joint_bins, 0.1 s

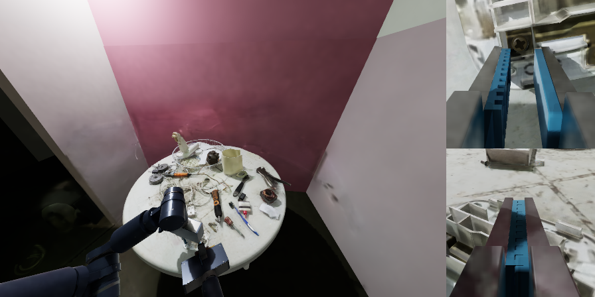R joints 102 -115 7 55 -67 -57 -90, 441 113 35, 88 39 -28, 40 -91 0, 0. L joints -120 -99 152 -100 -26 120 -55, 429 161 25, 0 -1 -100, -32 -95 1, 11. Torso joints 518. Base. Camera 142 -1 666, 88 1 -48, 1 -100 0

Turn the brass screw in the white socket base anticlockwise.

128 128 128 128 128 128 128 0 127 128 128 128 128 128 128 28 128 128 128 128
